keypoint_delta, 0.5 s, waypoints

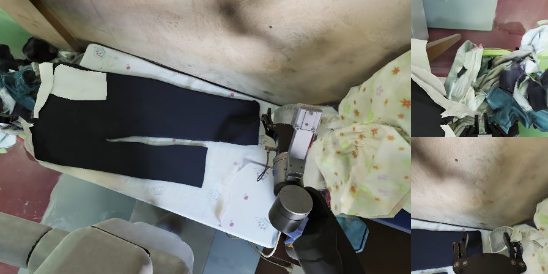R 195 657 169, 16 57 81, 98 2 -20, 70. L -736 1022 258, 9 96 26, -96 1 28, 9. Camera 1052, 0 98 18, 100 0 0

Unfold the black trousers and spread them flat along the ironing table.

L499502498509500495490500500
